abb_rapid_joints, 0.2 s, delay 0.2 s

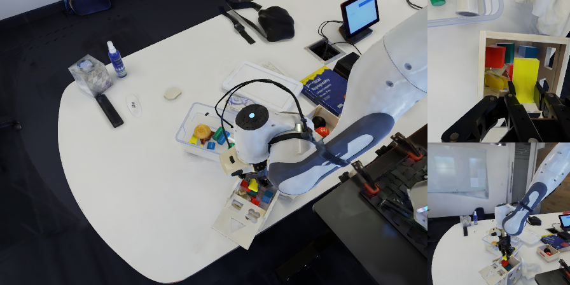R joints 52 30 -2 -123 1 145 -72, 345 402 176, -8 -10 -99, -86 -49 12, 29. Camera 122 690 968, 45 -28 -85, -55 -84 -1
MoveAbsJ [51.8,29.5,-2.3,-123.2,1.2,145.1,-72.4], vmax, fine, tool0;
g_MoveTo 28.9;

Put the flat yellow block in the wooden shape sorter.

MoveAbsJ [52.3,28.1,-1.5,-124.6,2.9,145.0,-70.8], vmax, fine, tool0;
g_MoveTo 0.0;
